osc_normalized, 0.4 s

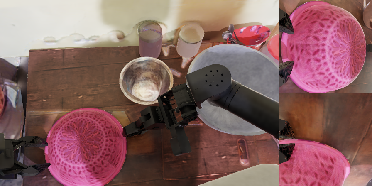R 367 91 15, -13 66 -74, -15 72 67, 9. L 313 343 21, 15 -69 -71, -98 -21 0, 57. Camera 148 59 819, 42 -2 -91, -5 -100 0

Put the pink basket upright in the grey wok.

[-0.004, 0.023, 0.094, 0.046, 0.017, 0.004, 0.81, -0.004, 0.002, 0.010, -0.006, 0.004, 0.002, -0.19]
